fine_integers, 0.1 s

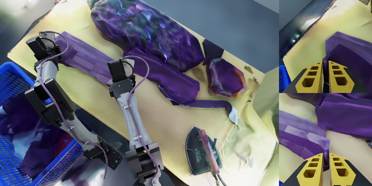R 339 266 119, 41 28 -87, 45 -89 -8, 8. L 253 692 99, 42 67 -61, 68 -68 -29, 8. Camera 150 46 888, 21 15 -96, 59 -81 0
33946,26632,11874,-27898,-6321,-7137,838,25290,69222,9865,-22793,-7604,-9062,825

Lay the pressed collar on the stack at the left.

35765,31320,13189,-27277,-5391,-8037,0,27546,74276,12856,-21990,-6513,-10197,0
